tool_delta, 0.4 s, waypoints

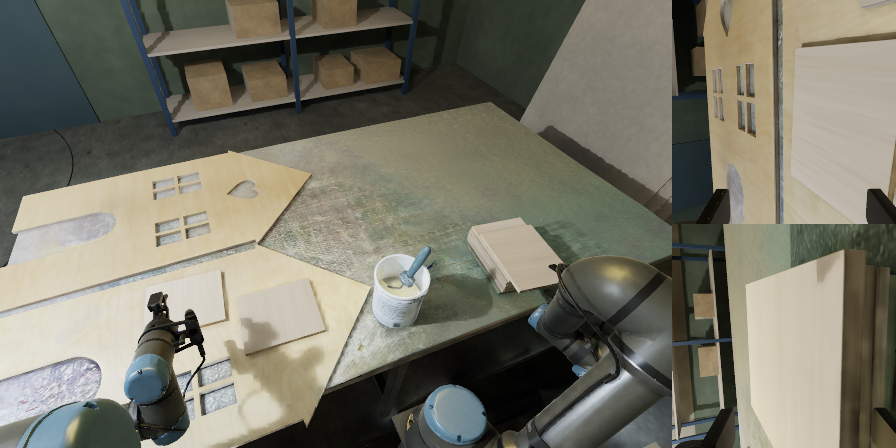R 658 893 626, -20 38 90, 8 93 -37, 87. L -447 834 477, -29 55 79, 20 84 -51, 88. Camera 1016, 0 72 69, 100 0 0

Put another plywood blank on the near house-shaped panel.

R500497537500500500501 L500500500500500500499
